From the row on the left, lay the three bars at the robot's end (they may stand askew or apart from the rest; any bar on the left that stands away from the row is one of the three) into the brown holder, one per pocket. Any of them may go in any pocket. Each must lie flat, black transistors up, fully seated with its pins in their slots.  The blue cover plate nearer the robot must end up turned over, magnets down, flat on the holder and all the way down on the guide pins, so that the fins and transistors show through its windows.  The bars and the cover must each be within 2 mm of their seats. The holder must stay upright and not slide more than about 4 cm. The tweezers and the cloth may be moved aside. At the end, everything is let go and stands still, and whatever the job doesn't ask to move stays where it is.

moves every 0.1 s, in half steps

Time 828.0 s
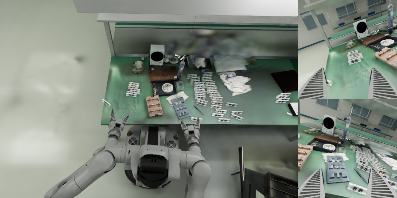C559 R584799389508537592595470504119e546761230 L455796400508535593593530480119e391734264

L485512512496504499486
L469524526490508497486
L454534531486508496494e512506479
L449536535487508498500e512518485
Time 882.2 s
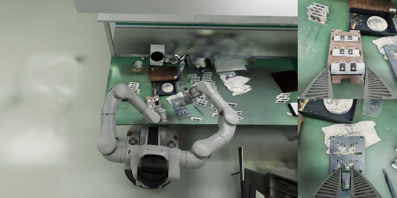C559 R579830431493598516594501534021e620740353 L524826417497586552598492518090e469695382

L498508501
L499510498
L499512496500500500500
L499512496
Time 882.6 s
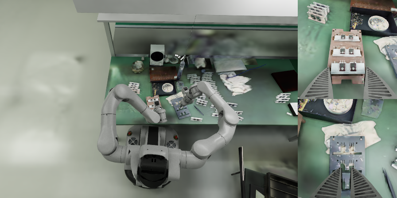C559 R579830431493598516594501534021e620740353 L523827417497585552598492519090e469696382

L501508496503500501500
L498506494
L495506493
L495504493498500501500
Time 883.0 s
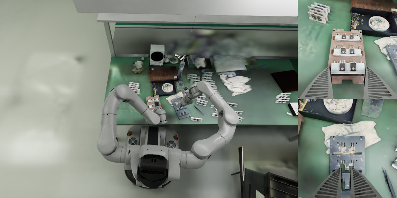C559 R579830431493598516594501534021e620740353 L523828417497585553598492519090e471697382

L498504494496500501500
L496506495494500502500
L496506495494500502500
L498508494492502503500
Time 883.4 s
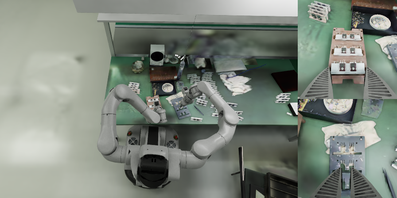C559 R579830431493598516594501534021e620740353 L523828417496586551598494519090e469696382

L501508496492502503500
L499506496492500503500
L500504494491500503500
L499504492491502503500
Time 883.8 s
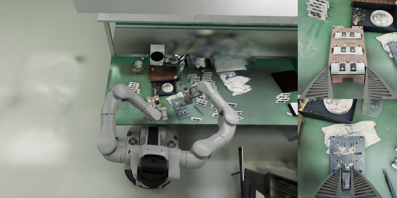C559 R579830431493598516594501534021e620740353 L523829417495589546598496519090e468696382

L500506494490502501500
L501504496488500502500
L499504498488500502500
L499506498490500501500
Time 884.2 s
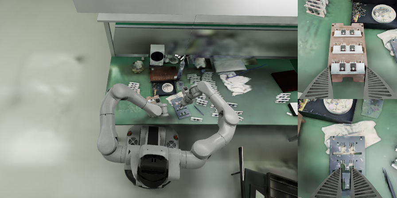C559 R579830431493598516594501534021e620740353 L523829416494591541598498518090e466695382

L499508496490500501500
L499508496492500501500
L498506494494500500514
L498506494497500499509
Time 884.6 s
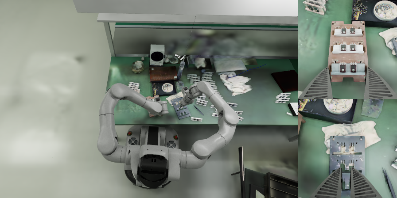C559 R579830431493598516594501534021e620740353 L523830417493593536598500519094e464696383

L501504496
L501504496
L499504496
L499502496
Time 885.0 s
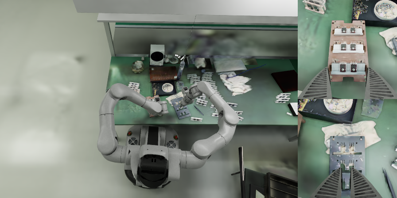C559 R579830431493598516594501534021e620740353 L523830416494593536598499519099e464696383

hold
hold
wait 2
L501492504510500503500
L500486506518500504500
